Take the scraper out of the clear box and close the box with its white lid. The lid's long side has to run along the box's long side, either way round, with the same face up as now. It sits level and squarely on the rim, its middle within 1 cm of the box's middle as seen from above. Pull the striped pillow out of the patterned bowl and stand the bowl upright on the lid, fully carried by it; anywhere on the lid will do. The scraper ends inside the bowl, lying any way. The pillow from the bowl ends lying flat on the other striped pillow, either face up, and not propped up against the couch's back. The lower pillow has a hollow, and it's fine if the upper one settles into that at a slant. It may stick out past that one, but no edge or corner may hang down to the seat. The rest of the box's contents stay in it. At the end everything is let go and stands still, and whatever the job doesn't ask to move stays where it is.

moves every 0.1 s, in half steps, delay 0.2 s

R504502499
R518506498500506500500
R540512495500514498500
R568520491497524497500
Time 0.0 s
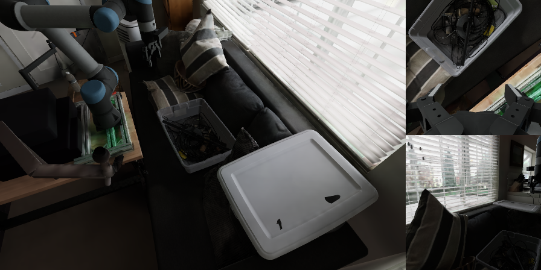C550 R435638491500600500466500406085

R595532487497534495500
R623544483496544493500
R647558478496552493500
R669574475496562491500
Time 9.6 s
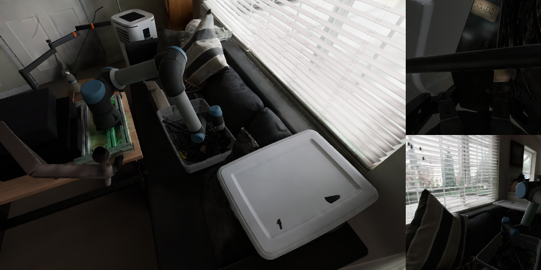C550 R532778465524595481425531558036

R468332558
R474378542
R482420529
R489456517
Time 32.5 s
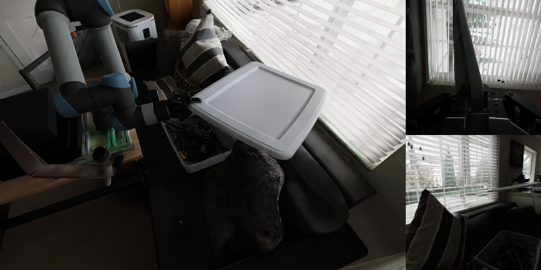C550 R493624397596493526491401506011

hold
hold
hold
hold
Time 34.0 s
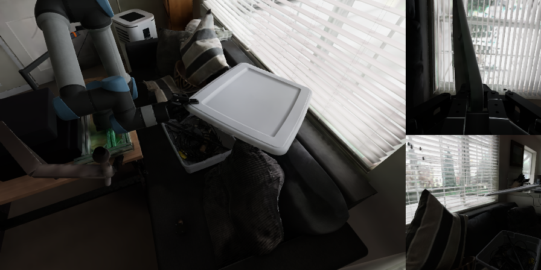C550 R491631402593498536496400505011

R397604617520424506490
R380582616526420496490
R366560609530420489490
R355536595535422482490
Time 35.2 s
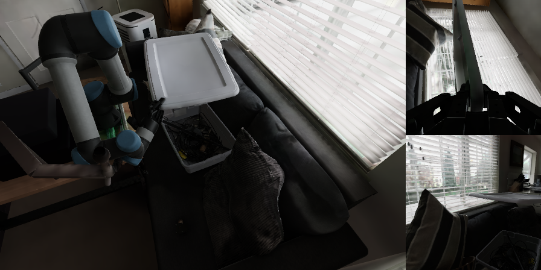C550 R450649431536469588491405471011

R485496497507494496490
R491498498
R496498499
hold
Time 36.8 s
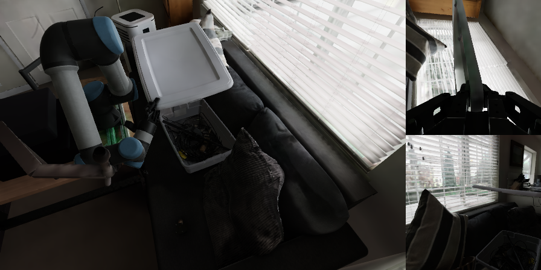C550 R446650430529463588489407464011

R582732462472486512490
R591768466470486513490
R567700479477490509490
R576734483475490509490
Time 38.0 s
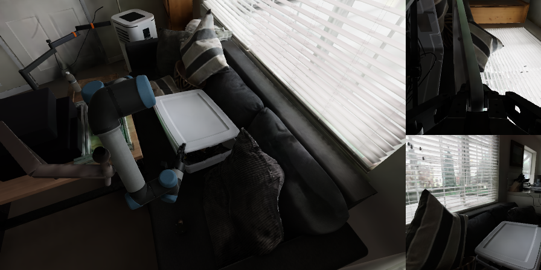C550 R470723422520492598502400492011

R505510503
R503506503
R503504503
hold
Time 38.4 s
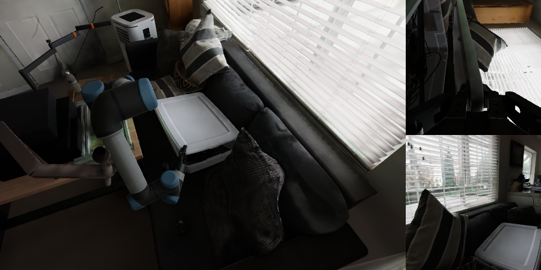C550 R471727422520494598502400493011

hold
hold
hold
hold
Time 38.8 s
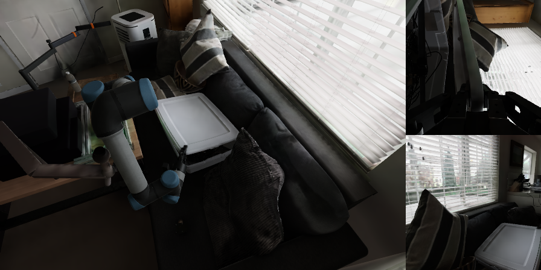C550 R472727422520494598503400494011

R509522496
R525568492
R533592493
R529582494
R521560495
R514536497
R508518498
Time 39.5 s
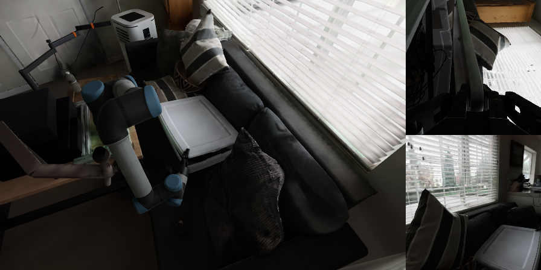C550 R475736422520494598503400493011

R506510499
R504506499
hold
hold
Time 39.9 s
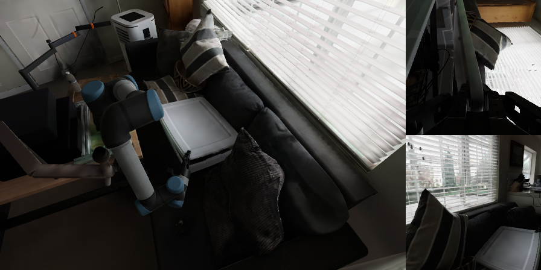C550 R476739422519494598503400493011

hold
hold
hold
R499492496514500497514
R498488492526500496508
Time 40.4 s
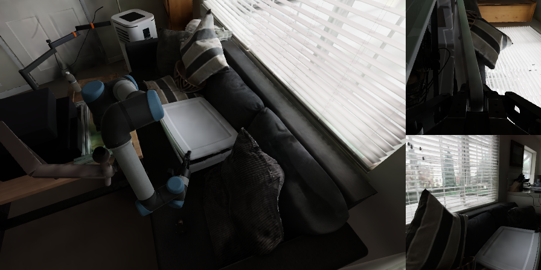C550 R476739421520494598503400493011

R496486480530500496516
R492488471530500496516
R491490469524500497513
R489498461514500497505
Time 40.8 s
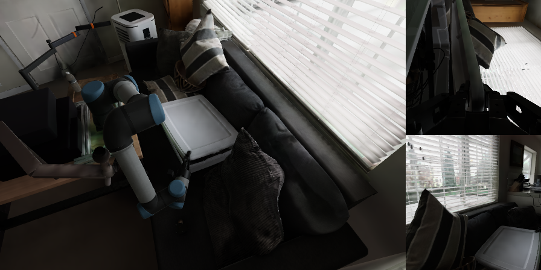C550 R476739421520487597501401486017

R489504457506500499500
R488508454
R488508462
R488516466492500502500
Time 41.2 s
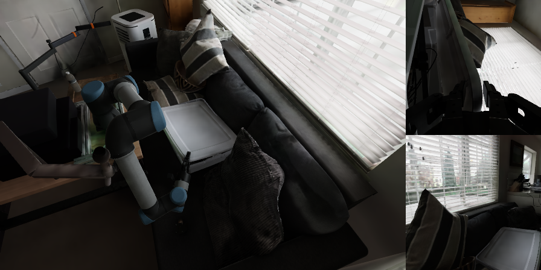C550 R476738417520479596500402479026

R489524470484498503500
R490534472479498505500
R491530475480498504500
R490528472478498503500
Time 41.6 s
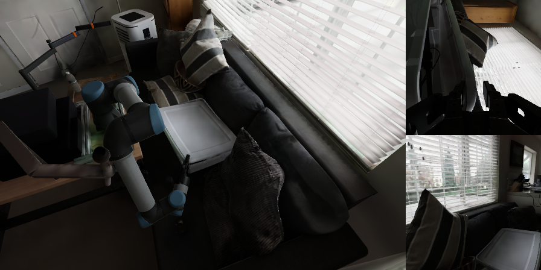C550 R475740413520482596501402482026

R491524467478500503500
R490522463478500503500
R490518465482500502500
R489504461486500503522
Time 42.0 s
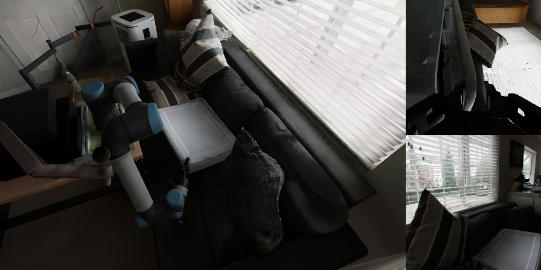C550 R474745411519491598502401490026

R489490459490500502522
R489482461494500501522
R491474461496500501540
R491470459496500501532
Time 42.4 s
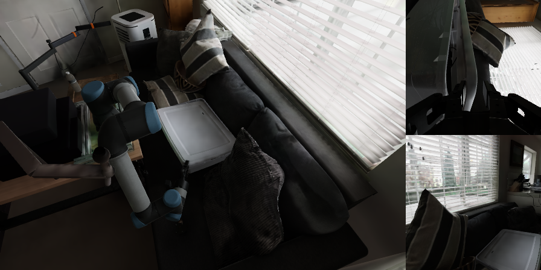C550 R473746407519497598504400496031

R492470463498500500519
R491468461498500498537
R491466461498500498528
R492468463498498498519
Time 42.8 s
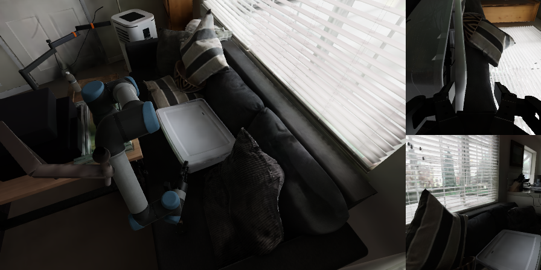C550 R473744404520498598504400497062

R494474471498498498518
R495480479498498500510
R497486484
R495490489
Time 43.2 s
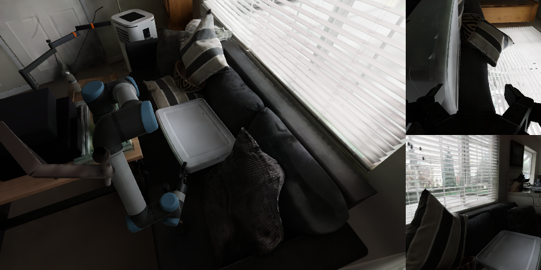C550 R472741400519498598504400497085

R496492491
R496492491
R496494493
R496496493
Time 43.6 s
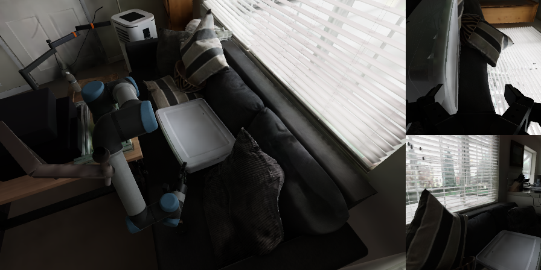C550 R472740400519498598504400497085

R499498496
hold
hold
hold
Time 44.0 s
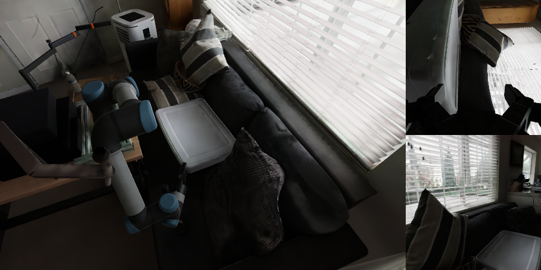C550 R472740399519499598504400498085

hold
R503498505500502498500
R509486512500504492500
R518470525499506484500
R527450541496510472500
R538430559494514462500
R547412576491518451500
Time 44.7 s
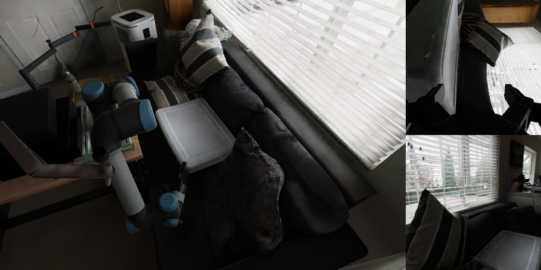C550 R472738399520498598501400498085

R553396593488522443500
R554384607484524436500
R553376621480526429500
R549370632476528426500
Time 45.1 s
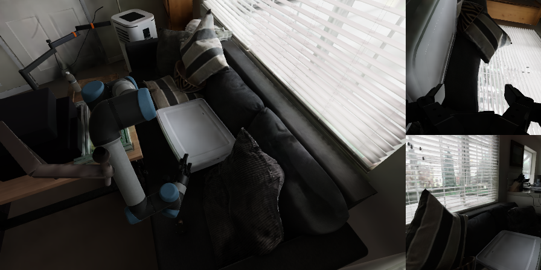C550 R477728407527497596483402502085

R545370642473530422500
R536372648469532423500
R529378649467532423500
R518388650465532426500
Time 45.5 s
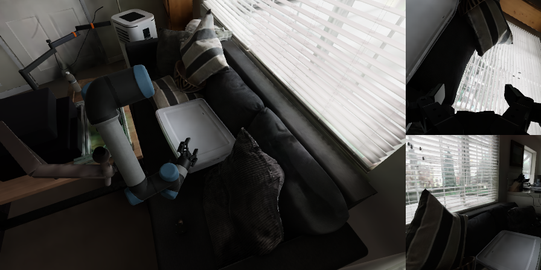C550 R484713422537496593455412514085

R510398647462530430500
R502410641463528434500
R494422632462526441500
R489434619466524448500
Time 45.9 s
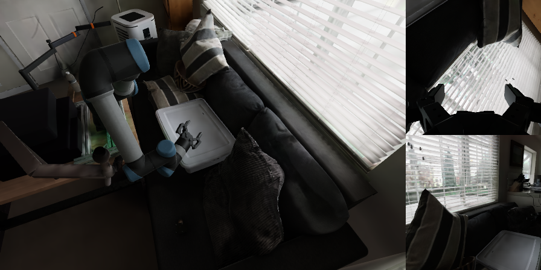C550 R487699439548496588434433533085

R485446601470520455500
R485460583474516465500
R489472562482512475500
R492484541488508484500
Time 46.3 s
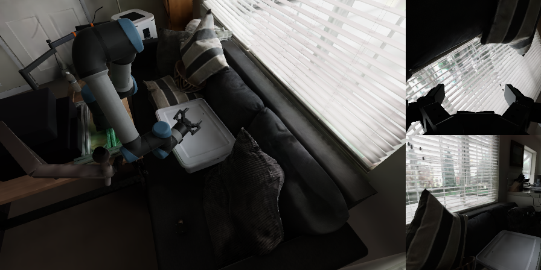C550 R486690453556496583425455548085

R495492526494504491500
R497496515
R498498511
R498500509
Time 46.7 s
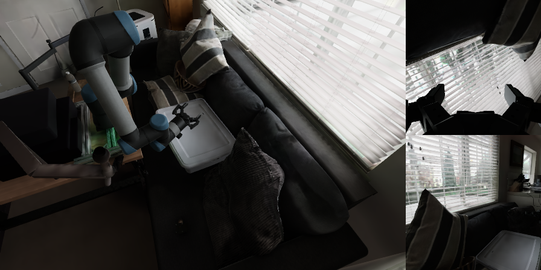C550 R485687458559497581424464554085

R497500507
R499502506
R499500504
hold
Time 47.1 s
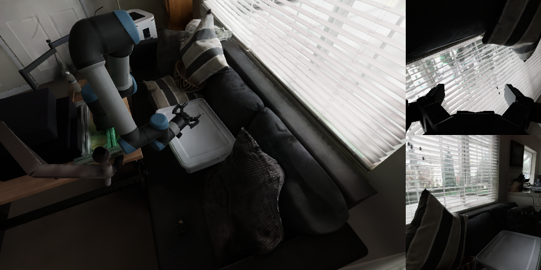C550 R485687459559497581424465554085

hold
hold
R506500501497498497500
R520502506487494488500
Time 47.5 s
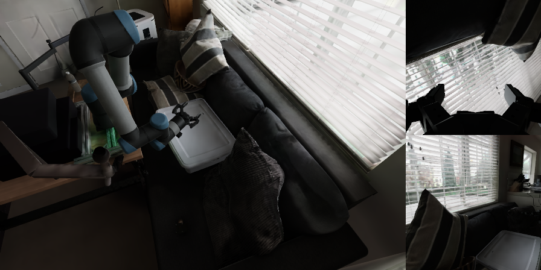C550 R484687459559497581424465554085

R542504515476486473500
R572504531459476454500
R604502553446466432500
R637496583435456410500
R663486618426448387500
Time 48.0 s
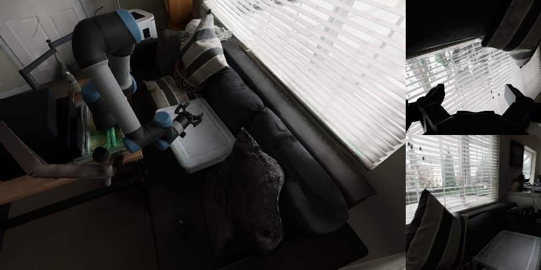C550 R489687461554499584418478553085

R686472660423440365500
R649476637442450392500
R655460677444444377500
R657444724450438364500
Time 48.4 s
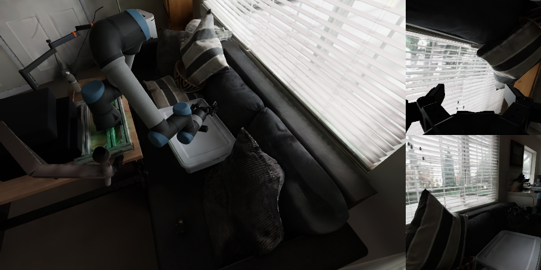C550 R507686473537505593410528534085

R623452688461450388500
R626432741465442368500
R588448686477456403500
R586426745480446380500
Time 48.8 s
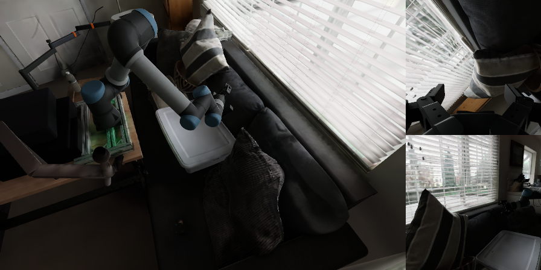C550 R525680496519512598433574504085

R560444692486458409500
R555420758489446384500
R536438703493458411500
R524412767498448388500
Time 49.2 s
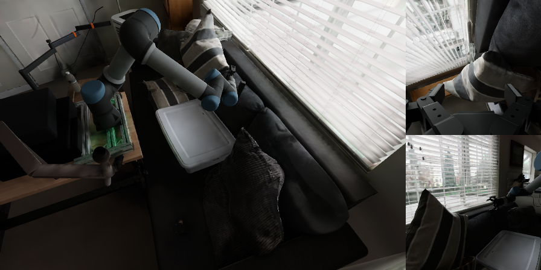C550 R535672521505516599474595486085

R513432708500460414500
R492406770505448392500
R488428709504460417500
R463406762512450397500
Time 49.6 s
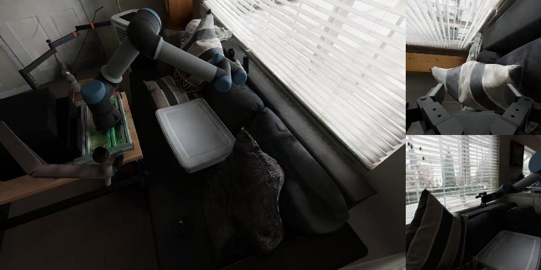C550 R539662549492519598518597483085

R466430700510462422500
R438410743516454406500
R448432685513466430500
R423416718519460418500
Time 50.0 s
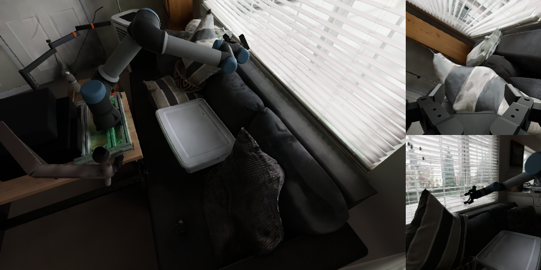C550 R536652578482521596556583493085

R403408730524456415500
R417426684520464432500
R407426682522464432500
R411436657520468440500
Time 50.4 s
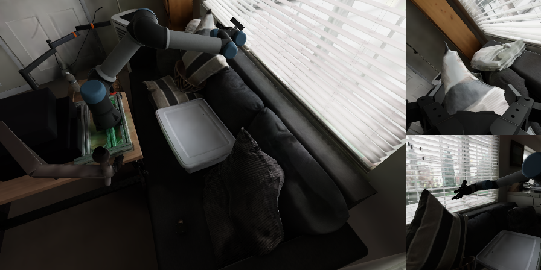C550 R527641603473522594580559509085

R425450625518476453500
R447466587513482466500
R468482552508490480500
R486494528504494489500
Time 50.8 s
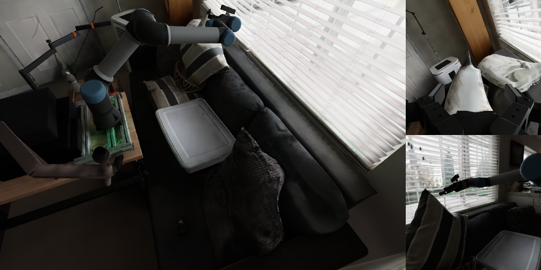C550 R516632622466522591590536525085

R495502513
R499506506
R503508503
R502508502
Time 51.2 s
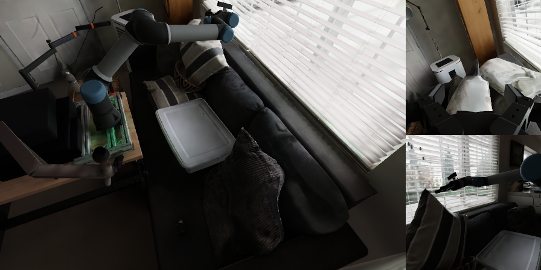C550 R513630627464521591591529529085

R502506500
R502504500
hold
hold
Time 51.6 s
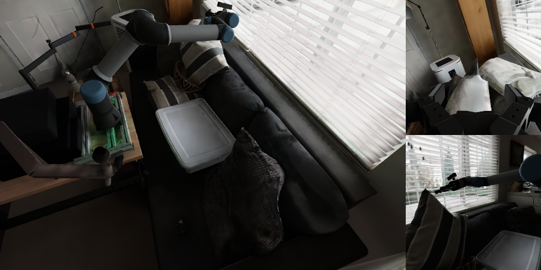C550 R513631628464522591591529529085

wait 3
R498500511
R490506537
R477514571
R461520601
R449524614
